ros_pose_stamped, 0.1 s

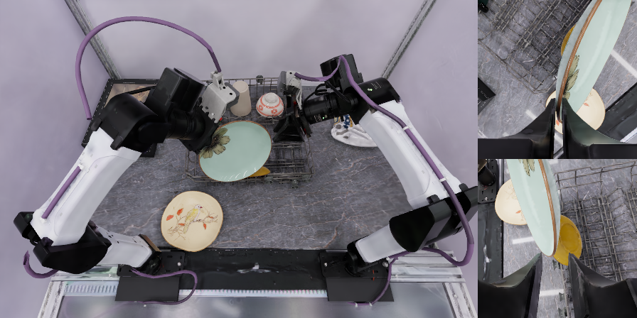R 278 -65 307, 3 88 -47, 99 -10 -12, 30. L 242 108 333, 49 -41 -77, -73 -67 -11, 5. Camera -109 15 853, 49 3 -87, 1 -100 -3
right_pose: {position: {x: 0.2784, y: -0.0652, z: 0.3070}, orientation: {x: -0.656, y: -0.550, z: -0.345, w: 0.385}}
right_gripper: {position: 0.0297}
left_pose: {position: {x: 0.2425, y: 0.1079, z: 0.3326}, orientation: {x: 0.853, y: -0.395, z: 0.330, w: 0.087}}
left_gripper: {position: 0.0049}

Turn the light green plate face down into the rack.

right_pose: {position: {x: 0.2781, y: -0.0473, z: 0.3018}, orientation: {x: -0.665, y: -0.543, z: -0.364, w: 0.362}}
right_gripper: {position: 0.0298}
left_pose: {position: {x: 0.2421, y: 0.1083, z: 0.3319}, orientation: {x: 0.855, y: -0.393, z: 0.328, w: 0.086}}
left_gripper: {position: 0.0000}
